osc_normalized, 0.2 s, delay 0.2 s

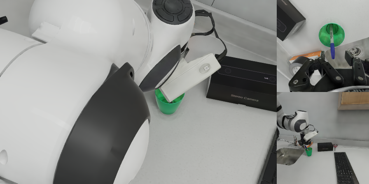R 568 51 126, 24 15 -96, -88 45 -15, 56. Camera 45 -176 916, 48 26 -84, 48 -88 0

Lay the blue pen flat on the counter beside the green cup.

[0.009, 0.005, -0.034, -0.007, -0.001, 0.003, 0.15]
